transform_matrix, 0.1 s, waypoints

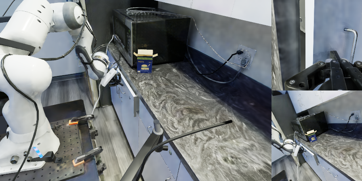R 497 509 -79, 71 -2 -71, -71 1 -71, 1. Camera 180 -556 582, 32 78 -54, 93 -38 0
matrix: -0.026 -0.708 0.705 0.497 -1.000 0.012 -0.024 0.509 0.009 -0.706 -0.708 -0.079; gripper: 0.001

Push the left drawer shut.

matrix: -0.020 -0.717 0.697 0.523 -0.999 -0.003 -0.032 0.514 0.025 -0.697 -0.717 -0.089
